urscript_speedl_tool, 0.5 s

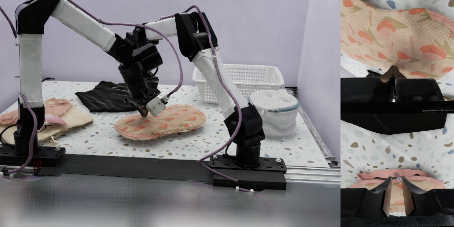R -87 488 1316, -11 98 19, 87 0 49, 24. L -78 478 1176, 34 92 20, -72 39 -58, 0. Camera 547, 0 37 93, 100 -1 0

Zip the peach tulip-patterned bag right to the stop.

speedl(in_tool([-0.008, 0.001, 0.012, 0.00, -0.01, 0.00]), a=5) # right
rq_move(179) # right
speedl(in_tool([0.000, 0.000, 0.000, 0.00, 0.00, 0.01]), a=5) # left
rq_move(255) # left
